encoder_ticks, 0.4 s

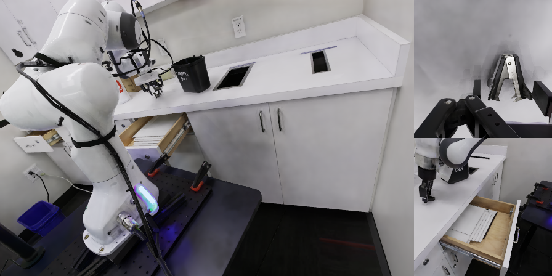R joints 24 58 23 -70 -27 144 11, 646 536 25, 25 22 -94, -65 76 1, 63. Camera -150 -498 356, 62 59 -51, 52 -80 -29
2320,2712,2304,1256,1736,3682,2174,63

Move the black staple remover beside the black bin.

2339,2736,2290,1295,1731,3683,2182,40
